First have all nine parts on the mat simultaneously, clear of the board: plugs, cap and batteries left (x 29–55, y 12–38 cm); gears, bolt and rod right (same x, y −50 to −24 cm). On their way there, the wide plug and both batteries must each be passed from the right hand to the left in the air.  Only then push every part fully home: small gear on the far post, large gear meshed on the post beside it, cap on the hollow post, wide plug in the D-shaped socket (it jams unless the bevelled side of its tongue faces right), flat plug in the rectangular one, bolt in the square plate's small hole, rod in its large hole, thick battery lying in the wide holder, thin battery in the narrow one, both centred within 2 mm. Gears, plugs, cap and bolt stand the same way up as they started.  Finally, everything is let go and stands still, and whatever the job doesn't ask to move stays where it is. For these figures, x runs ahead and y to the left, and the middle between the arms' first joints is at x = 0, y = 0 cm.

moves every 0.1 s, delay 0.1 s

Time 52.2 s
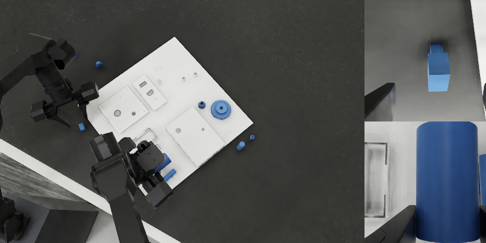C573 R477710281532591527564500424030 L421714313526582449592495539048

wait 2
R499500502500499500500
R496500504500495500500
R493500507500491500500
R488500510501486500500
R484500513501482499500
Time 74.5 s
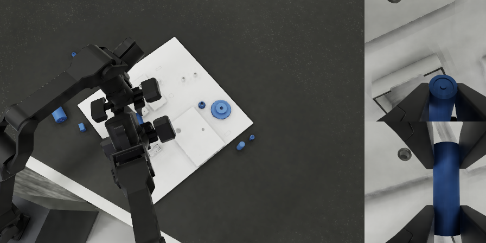C573 R468705309497576564593478530011 L466703315530593478593477529012

R499499500500500500517
R500499499501500500511
R501500497
R501500496 L499499503
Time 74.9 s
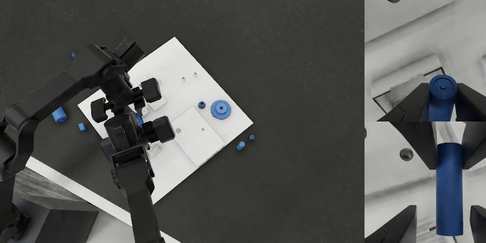C573 R468705308497576565593478530028 L466703315530593478593477529012

R501499496 L498497505
R502499496 L497497506
R502499496 L497497505
R501499497 L498499503
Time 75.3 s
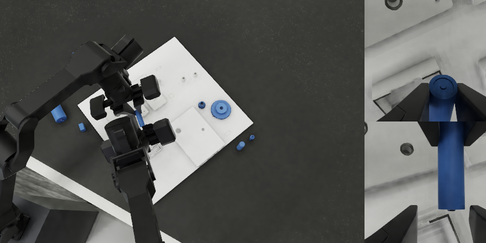C573 R468705306497576565593478530028 L465702318530593478593477529012

R501500497 L498499503
R501500497 L498499503
R501500497 L498498504
R501499497 L498498504
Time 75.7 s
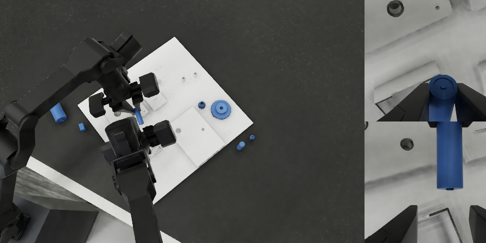C573 R468705305497576565593478530028 L465702319530593478593477529012

R502500497 L498498503
R501499497 L498499503
R501500498 L499499502
R501499498
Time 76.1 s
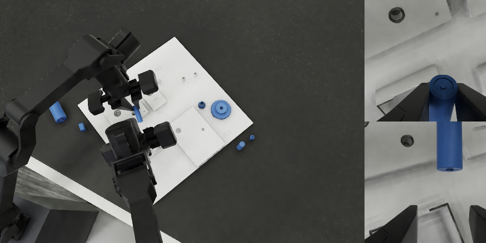C573 R469705304497576565593478530028 L464701320530593478593477529012

R502499497
R502499496
R502500495
R502500495
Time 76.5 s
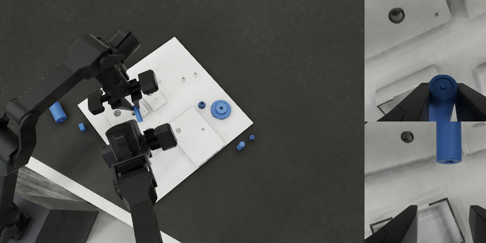C573 R469705303497576565593478530028 L464701320530593478593477529012

R501499497
hold
hold
hold
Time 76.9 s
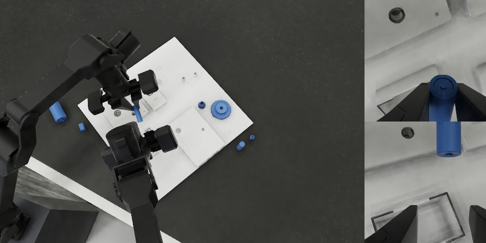C573 R469704302497576565593478530028 L464701320530593478593477529012

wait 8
L499500501
L496501503502502501500
L492503505503505502500
L488504507504508503500
L483505510505510503500
L479506512507512504500
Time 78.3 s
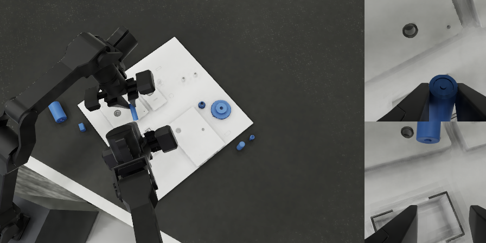C573 R469704302497576565593478530028 L460702323525595480596478518012

L476507512507514506500
L474507513507516506500
L471507514506517507500
L467508515506519508500
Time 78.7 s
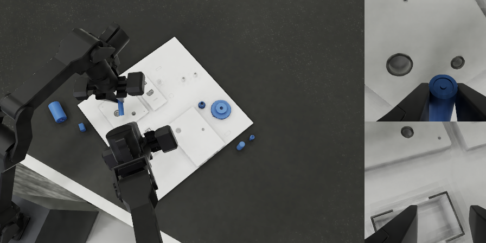C573 R469704302497576565593478530028 L449705328515598484599485495012

L465506515506521509500
L463506514504522510500
L463505513503522510500
L461505512502523510500
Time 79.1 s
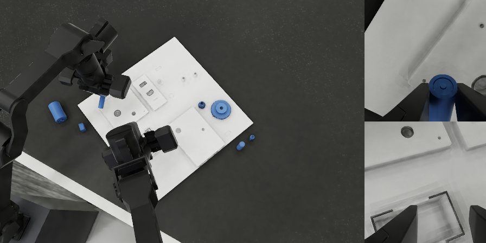C573 R469704302497576565593478530028 L437707333500599488595496469012

L461504511500523510500
L461502510499523511500
L462501510498523510500
L463501507496522510500
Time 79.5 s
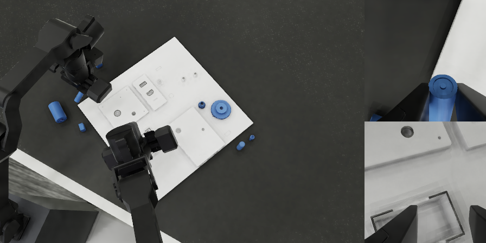C573 R469704302497576565593478530028 L421708338484598490580507440012

L465500507495521510500
L467499505495519510500
L469499504494518509500
L472498503494517508500
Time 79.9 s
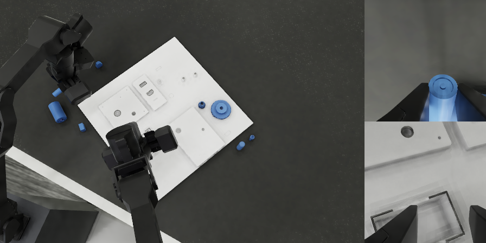C573 R469704302497576565593478530028 L407708340469595491558511420012

L476498503494514507500
L480498502494512506500
L484498502495510504500
L488499501496507503500
